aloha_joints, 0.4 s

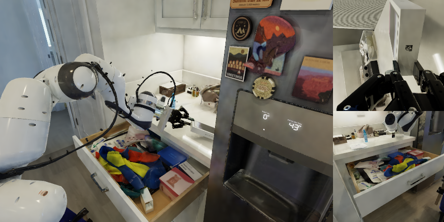R joints 24 37 -29 -99 -81 138 33, 765 -148 71, 49 -79 -36, -22 29 -93, 25. Camera -82 -460 581, 79 43 -45, 48 -88 0
[0.420, 0.639, -0.498, -1.720, -1.416, 2.406, 0.581, 0.29]

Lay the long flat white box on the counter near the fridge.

[0.316, 0.696, -0.437, -1.616, -1.262, 2.497, 0.440, 0.46]
